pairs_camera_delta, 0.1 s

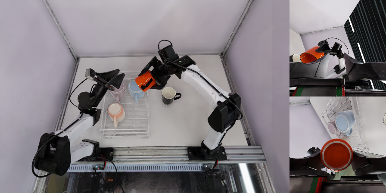R 10 -84 842, -55 11 82, 64 69 34, 86. L -119 -108 750, 54 -84 0, -28 -18 -94, 53. Camera 953, -4 -51 -86

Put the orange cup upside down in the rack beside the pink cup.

R: position x=-3 y=+7 z=-8 rotation rx=+7.6 ry=+5.7 rz=-5.3 grip=-40 | L: position x=-33 y=+12 z=+12 rotation rx=-5.7 ry=-0.4 rz=+2.7 grip=+35
